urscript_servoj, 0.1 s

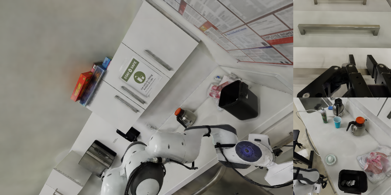R joints -46 57 13 -101 57 161 -122, 561 -328 -129, 44 23 -87, -46 89 -1, 26. Camera 108 -664 597, 66 75 -7, 40 -43 -81
servoj([-0.8114, 0.9932, 0.2335, -1.7600, 0.9877, 2.8055, -2.1377])
rq_move(179)

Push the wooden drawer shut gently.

servoj([-0.7668, 1.0038, 0.2207, -1.7282, 0.9725, 2.7948, -2.0768])
